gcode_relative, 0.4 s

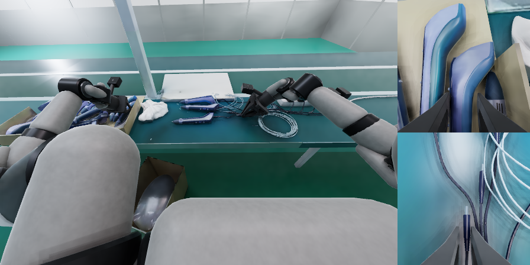R 543 -133 13, 8 60 -79, 99 -14 0, 11. L 582 413 29, 65 -6 -76, -9 -100 0, 27. Base. Camera 65 59 402, 69 2 -72, 1 -100 -2

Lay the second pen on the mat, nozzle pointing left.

T1 G91 G1 X-0.2 Y-0.3 Z-5.9 A0.2 B0.2 C0.0 S11.1
T2 G91 G1 X1.5 Y2.1 Z-5.1 A0.2 B-0.2 C0.0 S27.2
M100 (base) 0.3 -0.1 -0.1
